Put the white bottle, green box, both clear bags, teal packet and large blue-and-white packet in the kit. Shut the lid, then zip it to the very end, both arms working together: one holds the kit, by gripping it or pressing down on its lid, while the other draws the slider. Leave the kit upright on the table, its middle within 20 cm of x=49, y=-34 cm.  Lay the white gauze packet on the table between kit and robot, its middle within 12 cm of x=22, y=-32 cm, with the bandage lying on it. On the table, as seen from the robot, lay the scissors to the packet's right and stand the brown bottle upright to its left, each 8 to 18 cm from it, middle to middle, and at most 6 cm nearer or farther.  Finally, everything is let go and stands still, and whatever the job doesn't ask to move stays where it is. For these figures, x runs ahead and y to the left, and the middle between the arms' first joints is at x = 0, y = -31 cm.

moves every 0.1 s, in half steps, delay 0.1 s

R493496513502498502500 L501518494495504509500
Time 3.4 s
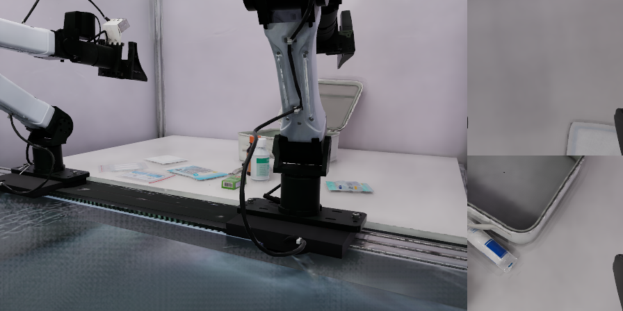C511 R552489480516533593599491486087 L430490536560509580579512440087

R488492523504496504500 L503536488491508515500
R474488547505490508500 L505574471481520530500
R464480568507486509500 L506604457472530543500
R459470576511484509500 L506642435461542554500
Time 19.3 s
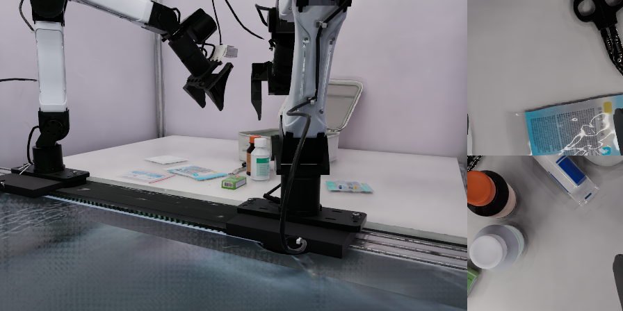C511 R529518480499564577600498503087 L487510515559573534549501413086

R334492590514430499500 L344506448500512498500
R331516580508430499500 L355512452502512496500
R339540562502436498500 L377520457503510494500
R348552551500442498500 L394526464504508496500
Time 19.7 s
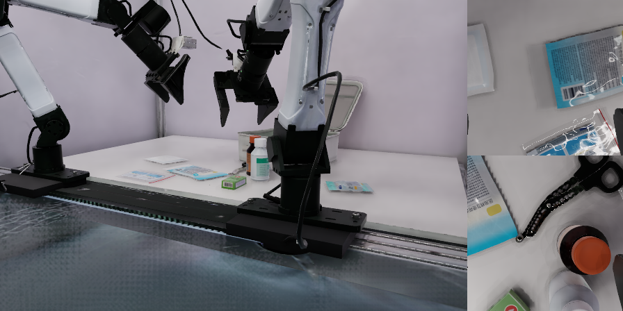C511 R505524491474566571593498536087 L463506508565568534547500412086

R369550537500452498500 L419530472502506498500
R388544531502458500500 L435532476502506500500
R414530526504468502500 L450534483500506500500
R430522525506474503500 L458534484500506502500
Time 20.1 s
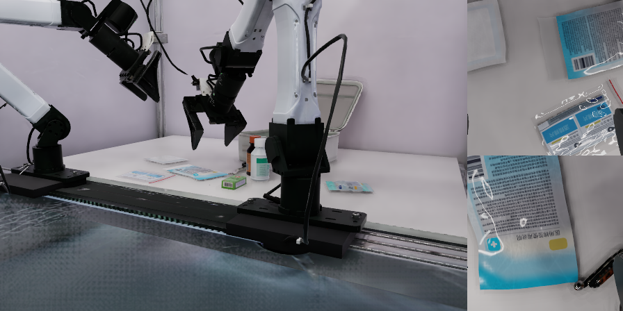C511 R486538494461572557582499557087 L450504503570561537546500411086

R448514523509482505500 L469536487500504504500
R458512522509486505500 L479534490498504504500
R470506519509490505500 L487532493498504504500
R477506514506492503500 L491530495497504506500
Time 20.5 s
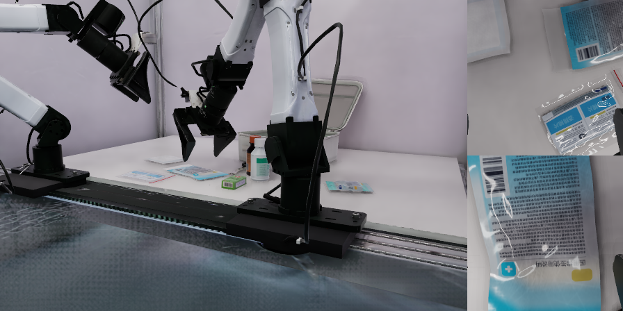C511 R481545495457573554578500563087 L445505502572558538546501411086

R481500510506494503500 L494530497497504506500
R484496505504494504500 L496528496497504506500
R486496503504494504500 L496528496497504506500
R488496501 L496528496497504506500
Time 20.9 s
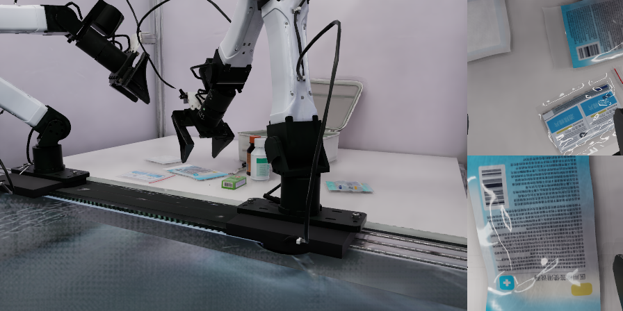C511 R480546496456571555577499564087 L445506502572559538546501411086

R488498499 L498524498497504506500
R490500499 L500514498
R492500497 L502506500
R494502497 L502504500
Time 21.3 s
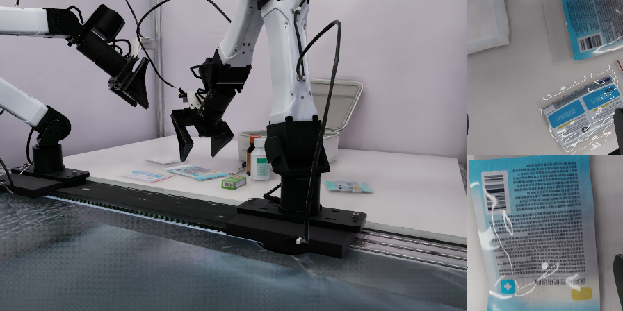C511 R479545497455570555576499564087 L444508501571561536545501411086

R496502498
hold
hold
hold
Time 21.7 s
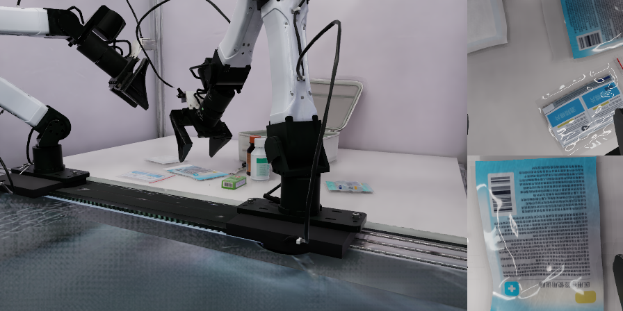C511 R478545497454570554575499566087 L444509501571561535544501410086

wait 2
R498506504
R497512506502498500500
R495522509
R493526511502494500500
R495526509
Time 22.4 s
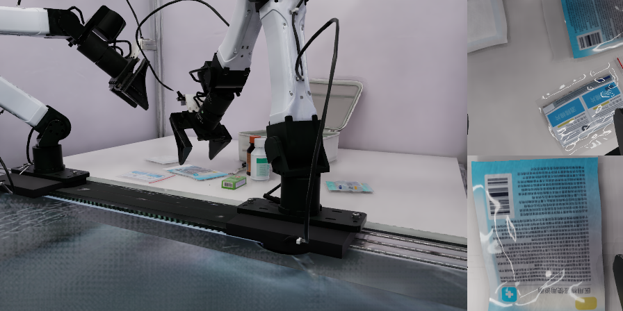C511 R478548497453570554575499566087 L444509501570562535544501410086

R497526506
R499520506
R500516504
R502516504
